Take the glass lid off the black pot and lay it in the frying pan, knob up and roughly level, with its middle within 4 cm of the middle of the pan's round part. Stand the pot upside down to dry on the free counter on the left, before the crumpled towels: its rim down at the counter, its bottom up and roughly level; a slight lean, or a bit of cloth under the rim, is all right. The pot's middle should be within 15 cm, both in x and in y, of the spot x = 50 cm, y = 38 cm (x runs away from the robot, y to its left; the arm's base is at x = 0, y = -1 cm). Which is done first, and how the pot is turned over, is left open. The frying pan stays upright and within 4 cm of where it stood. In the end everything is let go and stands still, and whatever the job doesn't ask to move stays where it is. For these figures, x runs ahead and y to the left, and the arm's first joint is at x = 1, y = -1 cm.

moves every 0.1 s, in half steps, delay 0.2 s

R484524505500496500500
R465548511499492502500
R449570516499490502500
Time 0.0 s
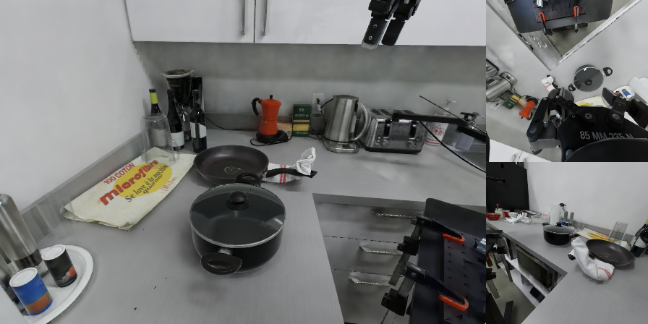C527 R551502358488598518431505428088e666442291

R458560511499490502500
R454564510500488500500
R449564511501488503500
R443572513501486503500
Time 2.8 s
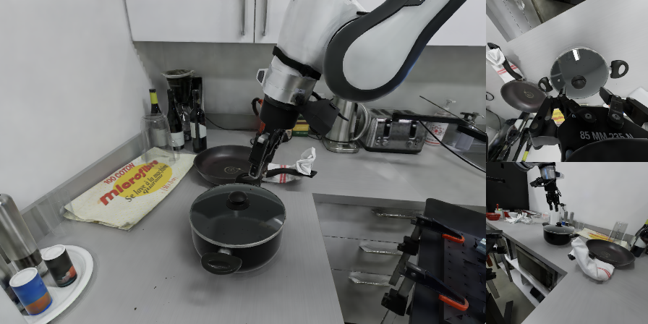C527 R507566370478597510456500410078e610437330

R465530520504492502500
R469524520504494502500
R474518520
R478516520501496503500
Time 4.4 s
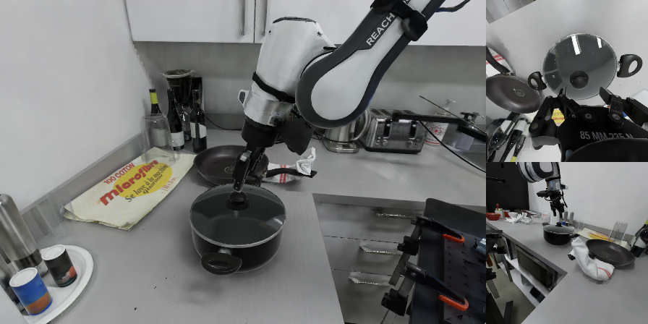C527 R499575373476597509462500408078e600443338

hold
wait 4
R495528502
R487558502
R485570503
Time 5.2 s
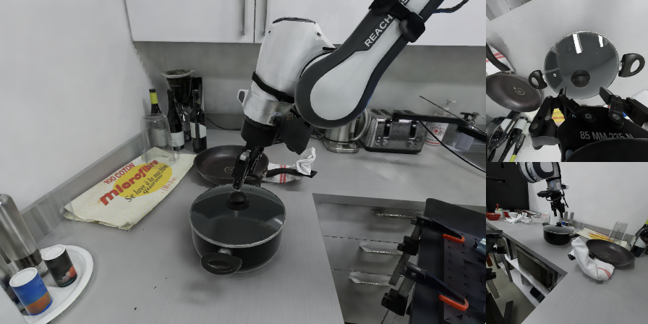C527 R498575374476597510463500407078e599444339

R481568501
R479558500
R480536499500506500495
R484522496500506500495
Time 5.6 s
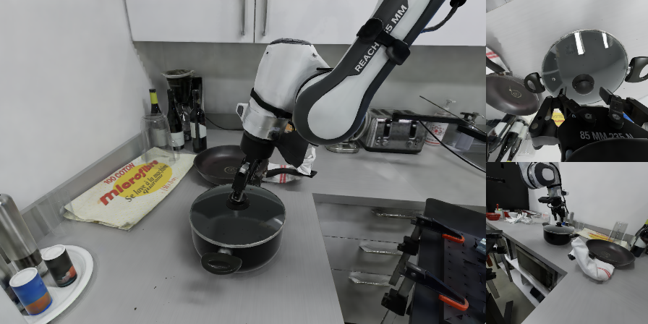C527 R497585375476597509464500407078e595447342

R488510496500506500491
R491504495500506500494
R493500496500506500489
R496500495500506500493
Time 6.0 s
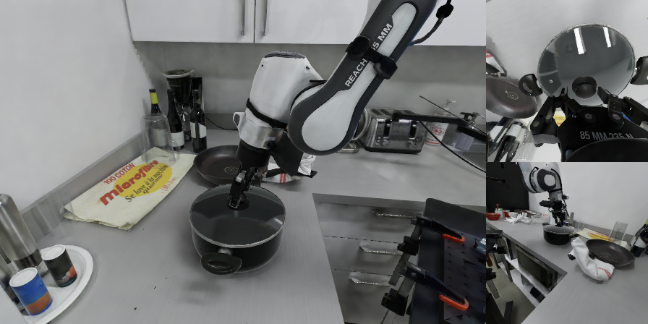C527 R496588375476597509464500407067e592450344

R497500494500506500495
R497500494
R497500494
R497500496
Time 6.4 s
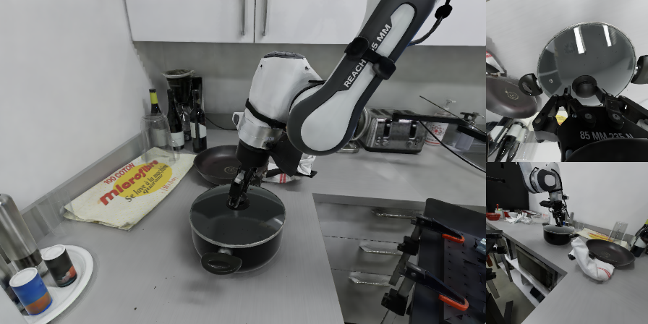C527 R496588375476597509463500407060e591450344

hold
hold
hold
hold
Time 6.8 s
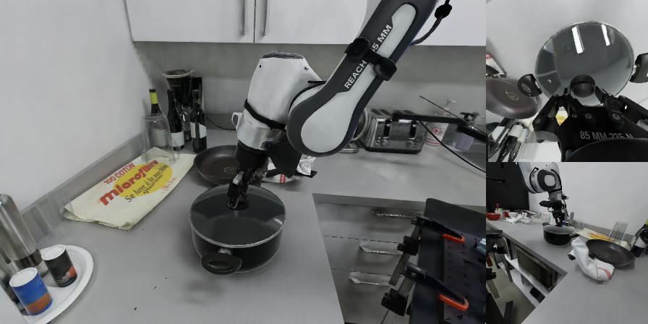C527 R495588375476597510462500408060e591450343

R502500501500500500460
R501500498500500500460
R501500498500500500460
R502500501500500500460
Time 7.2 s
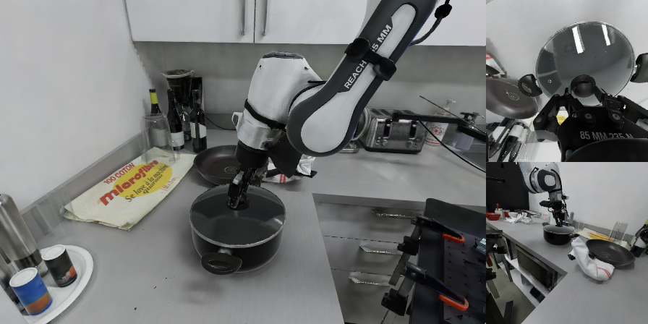C527 R495588375476597510462500408048e591450343

R502500501500500500460
R502500501500500500460
hold
hold
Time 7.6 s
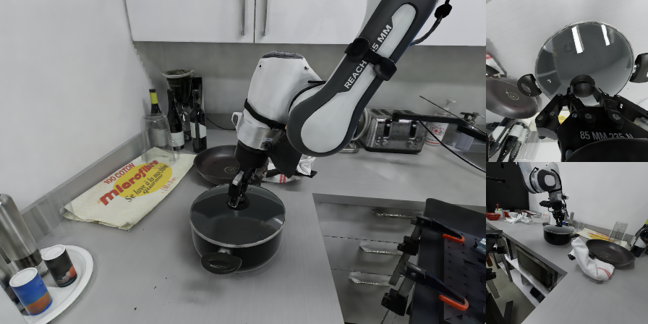C527 R495588375476597510462500408048e592449343

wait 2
R502466501
R502434501
R504396522500502500490
R504360543500504500490
R506372566501508503490
R509400582501508503490
R510434584501510503490
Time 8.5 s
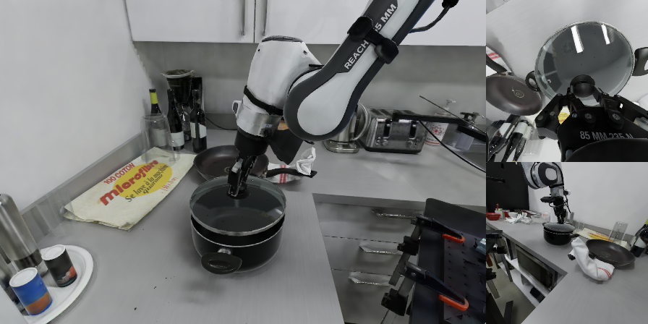C527 R495577381477597511458501409048e596447342

R507462585499510502490
R503472588497510501490
R497478591497508501490
R490480565
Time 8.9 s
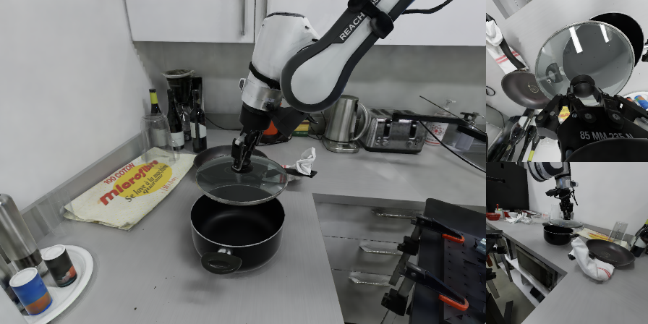C527 R498571394477596515451502413048e599445344

R488482566498504504490
R488482570498506504490
R489480585498508504490
R488480566498506504490
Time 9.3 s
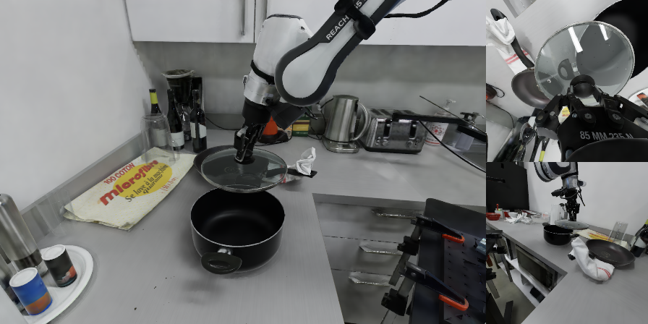C527 R499571406478596516447502415048e599447347

R488482570498506504490
R487484575496506503490
R489484585496508503490
R487482568498504504490
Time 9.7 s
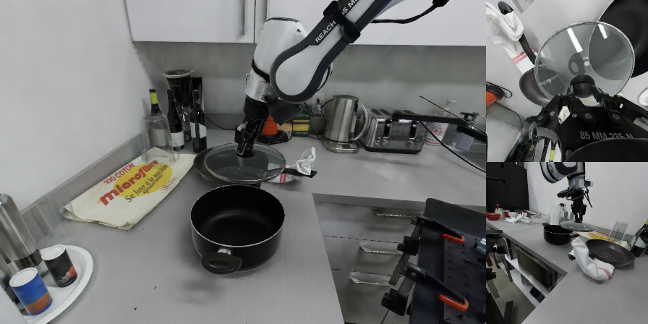C527 R500572417478596518442502419048e597450351

R487484572498506504490
R486486574498506504490
R486488586498508504490
R485486567498506504490
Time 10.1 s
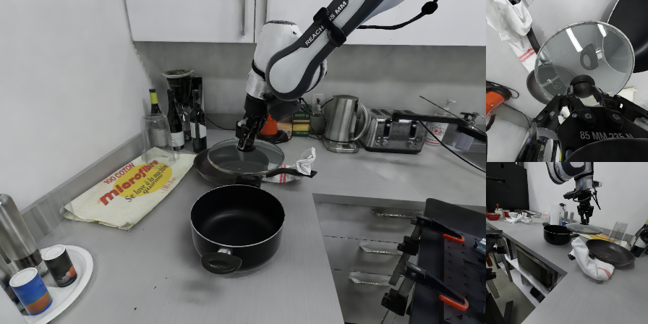C527 R501572428479596520437502422048e596453356

R485490571498506504490
R486492574495506504490
R486492581495508504490
R487490568497506505490
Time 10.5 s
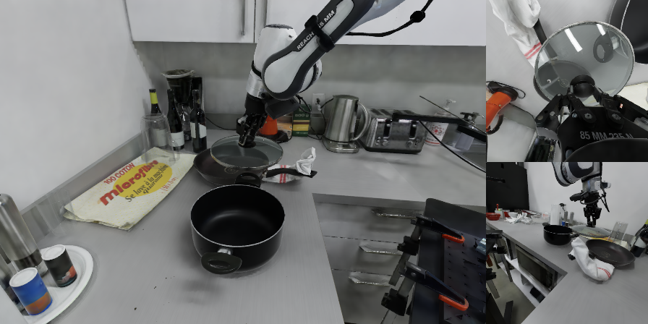C527 R502574439480595522433503426048e594457360

R485490562497504505490
R482490551
R481488544496502503490
R483486541
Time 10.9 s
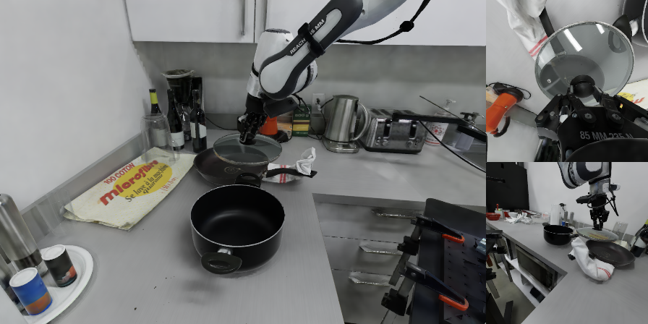C527 R502575449480595523429502429048e593462364

R484486534498500504490
R482484529
R485484524497500505490
R486482522495500504490
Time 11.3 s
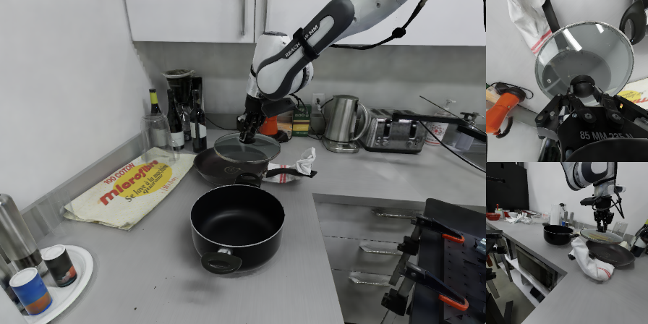C527 R502577455481595524428503431048e592465366

R486482522495500504490
R486480522
R485480515
R486480509
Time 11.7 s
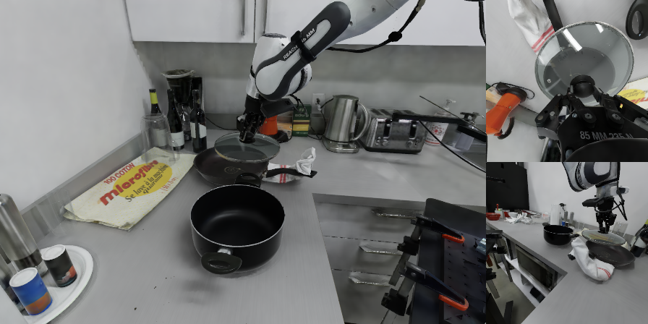C527 R502577458481595524427502432048e591467368

R486478504
R486478501495498504490
R487476500495498504490
R487476500
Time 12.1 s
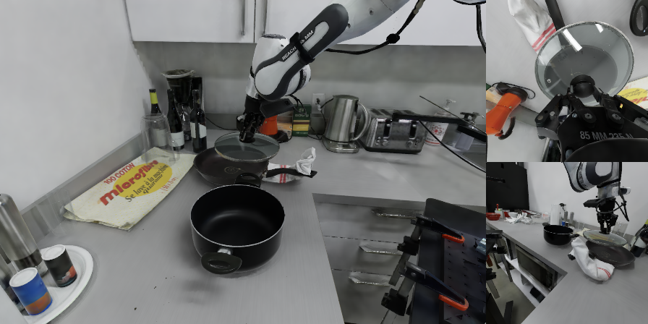C527 R502578459481595524426502432048e591468368

R489478499
R492484498
R496492495
R498496495
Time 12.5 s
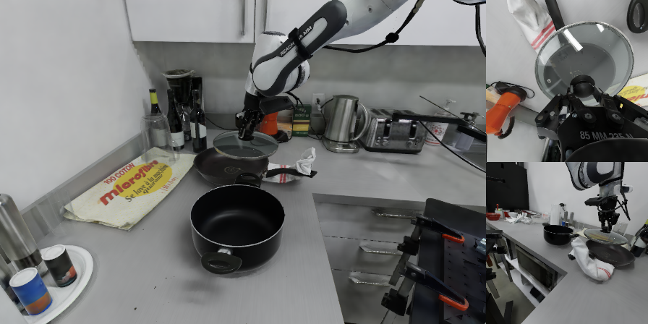C527 R501575460479595523427500432048e591468369

R501500494
R502500496
R504500497
R505500498
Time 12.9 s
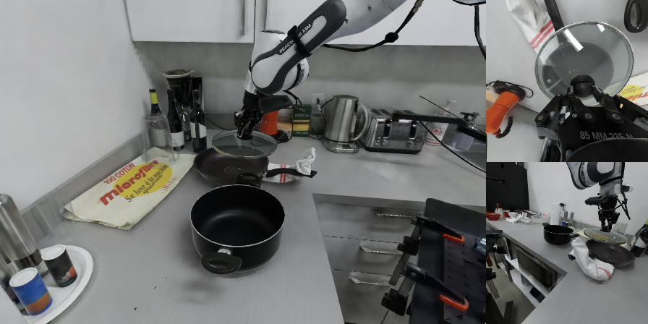C527 R500575459479595522427500431048e591468369

R505500498
R504500497
R502500496
R502500496
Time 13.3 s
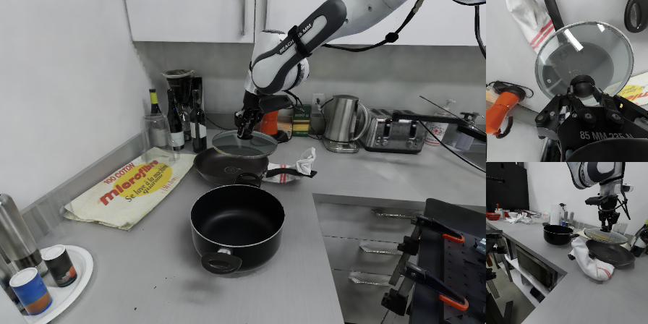C527 R500575460479595522427500432048e591468369

R502500496
R504500497
R504500497
hold
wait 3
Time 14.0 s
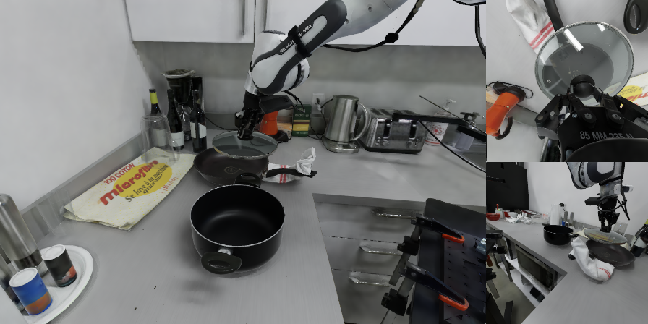C527 R500575459479595522427499431048e591468369

hold
hold
hold
hold
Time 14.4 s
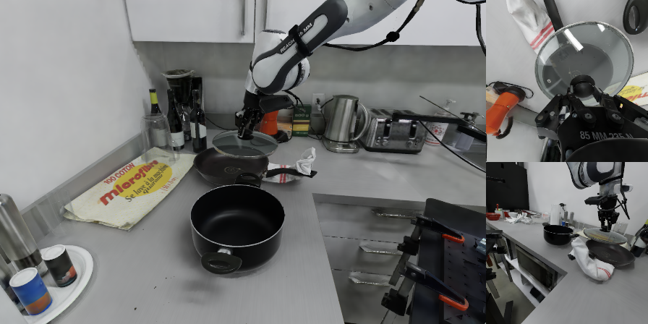C527 R501575459479595522427499431048e591469369

R483520518
R468538535
R453554550
R440572561
R435584567
R429588569
R434596560
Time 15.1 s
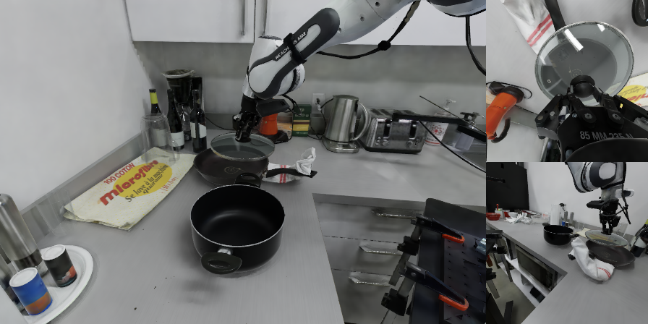C527 R497581464479595521427499432048e588476372

R441600550
R449598541
R458580532
R467568523
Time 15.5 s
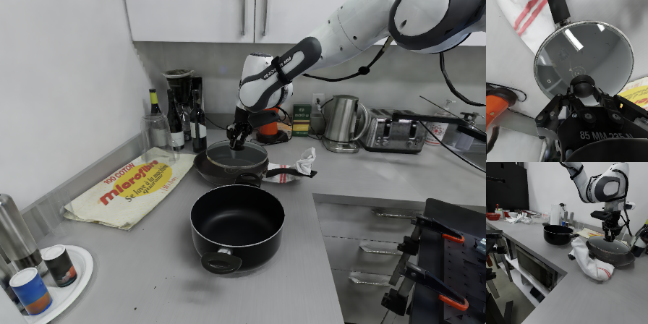C527 R491593470479595521427499432048e584491376

R473558517
R478550511
R482546508
R483542507
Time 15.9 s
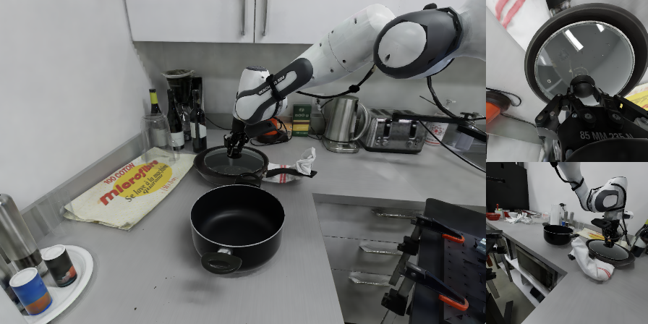C527 R489601472478595521427498432048e582501378

R486538506
R486536504
R486534504
R487532502
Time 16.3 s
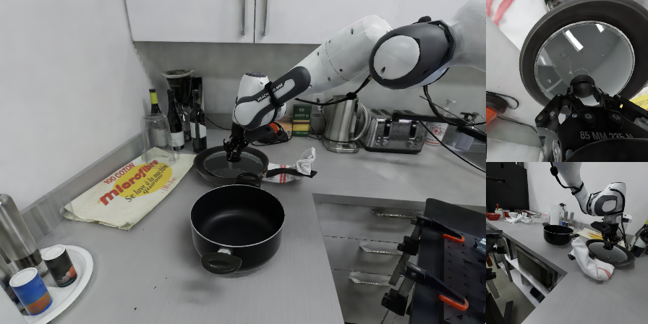C527 R489605472478595521427498432048e581505378

R488534501
R491530500502498496520
R491528500502498496520
R494526499502498496520
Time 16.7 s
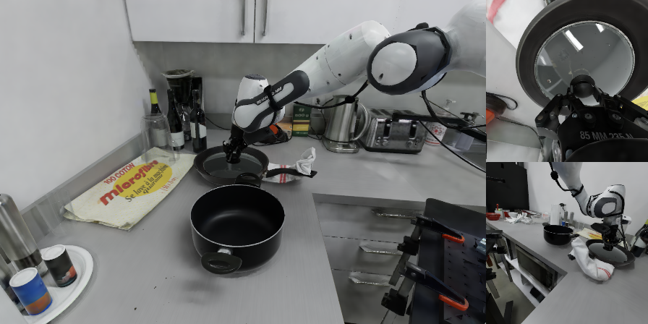C527 R488607473478595522427498432048e581507378

R496528498502498496513
R498534495
R499536493
R498532495
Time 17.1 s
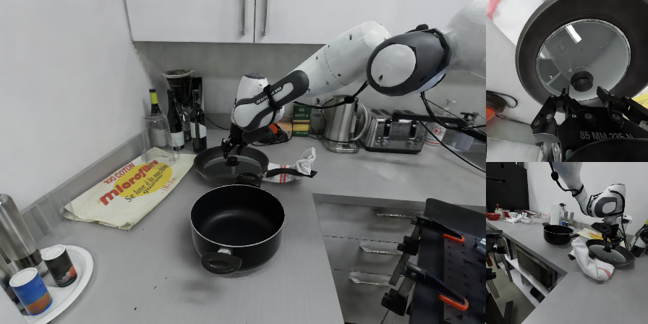C527 R487606473477595522427498432067e581509378

R498522499
R498510504
R500500504
R502496505
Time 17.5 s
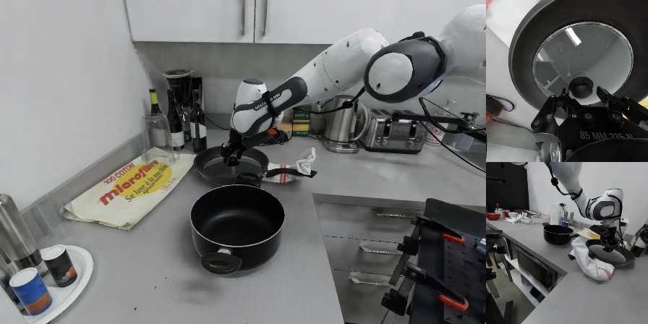C527 R487610472478595522428500431067e580511378

R504494502
R503496499
hold
hold
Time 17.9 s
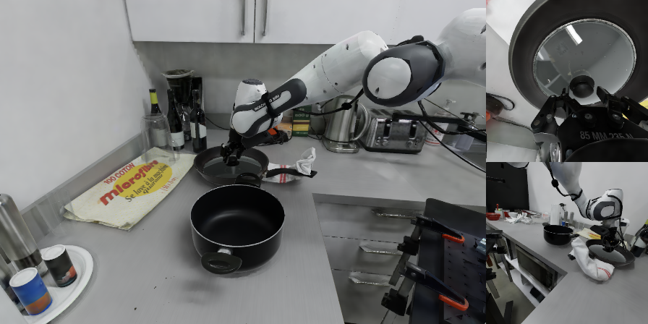C527 R487610473479595523428500431067e580513378

hold
hold
hold
hold
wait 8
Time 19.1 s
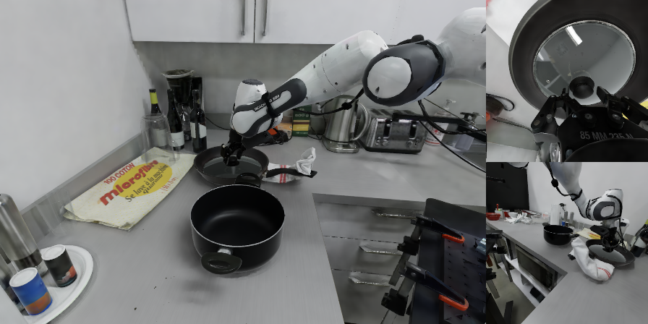C527 R487610473479595522428500431067e580512378

hold
R508462493500500500512
R517424484500500500512
R524402476490512497517
